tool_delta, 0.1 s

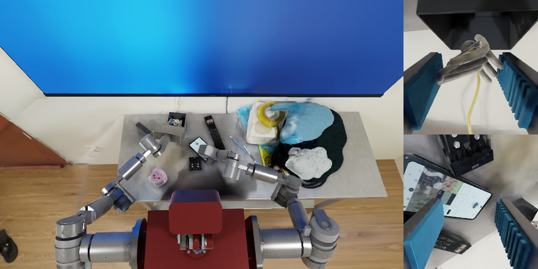R 29 1203 481, -38 85 38, -87 -47 18, 44. L -127 1206 663, 18 55 82, -98 3 20, 44. Camera 1311, 1 90 44, 100 -1 0

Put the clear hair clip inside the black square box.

R500500500500500500501 L493508510501499498498
